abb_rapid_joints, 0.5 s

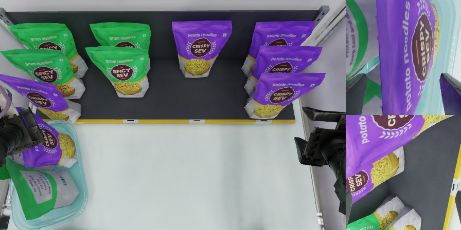R joints -11 77 91 -59 4 81, 352 -349 328, 69 -20 -69, -71 -2 -70, 84. L joints 10 86 95 -66 -13 -8, 321 400 267, 48 31 -82, 41 -91 -11, 61. Camera 181 -22 902, 32 2 -95, 2 -100 -1
T_ROB_R: MoveAbsJ [-11.2,76.9,91.3,-58.8,3.9,81.3], vmax, fine, tool0;
T_ROB_R: g_MoveTo 84.4;
T_ROB_L: MoveAbsJ [10.3,86.1,95.0,-66.5,-12.6,-7.8], vmax, fine, tool0;
T_ROB_L: g_MoveTo 61.2;

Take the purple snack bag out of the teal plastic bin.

T_ROB_R: g_MoveTo 85.6;
T_ROB_L: MoveAbsJ [9.0,85.4,92.3,-61.3,-13.1,-10.1], vmax, fine, tool0;
T_ROB_L: g_MoveTo 60.1;
